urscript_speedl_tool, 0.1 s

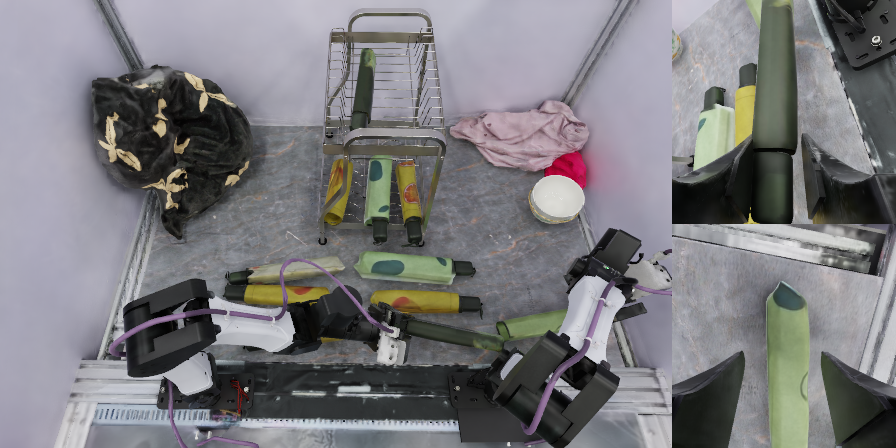R 520 864 312, 62 78 10, 16 -1 -99, 63. L 129 851 263, 95 30 -2, -18 50 -85, 35. Camera 962, -2 86 51, 100 2 0

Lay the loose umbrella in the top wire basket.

speedl(in_tool([0.000, 0.000, 0.000, 0.00, 0.00, 0.00]), a=5) # right
rq_move(73) # right
speedl(in_tool([0.000, -0.005, 0.001, 0.00, 0.00, 0.00]), a=5) # left
rq_move(167) # left
